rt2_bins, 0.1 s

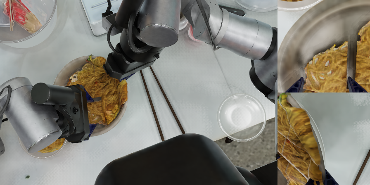R 340 -44 134, -6 38 -92, 15 -91 -39, 7. L 292 52 113, 3 -26 -96, 96 -25 9, 55. Camera 137 -8 1063, 17 -6 -98, -36 -93 0

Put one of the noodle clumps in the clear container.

0 128 128 128 128 128 128 255 128 128 126 128 128 128 118
